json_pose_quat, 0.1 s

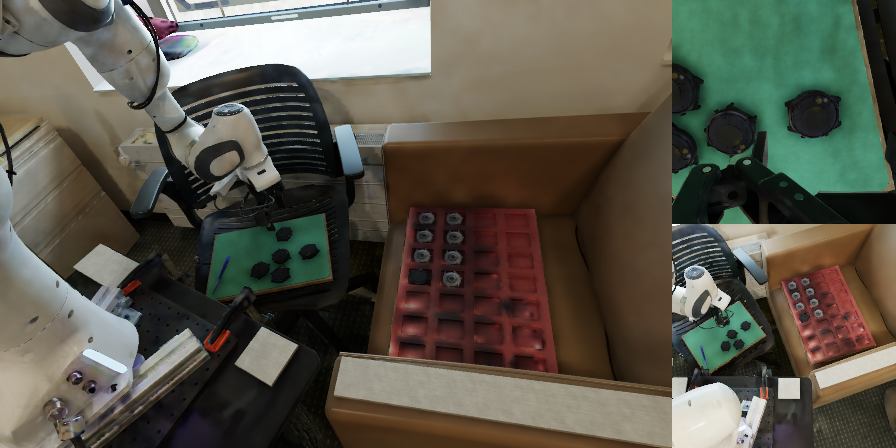R 515 120 -186, 1 -1 -100, 95 32 0, 85. Camera 21 -546 545, 52 48 -71, 52 -83 -19
{"arm": {"position": [0.515, 0.120, -0.186], "rotation": [0.005, 0.584, 0.812, -0.002], "gripper": 0.085}}

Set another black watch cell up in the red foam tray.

{"arm": {"position": [0.515, 0.119, -0.187], "rotation": [0.003, 0.584, 0.812, -0.001]}}
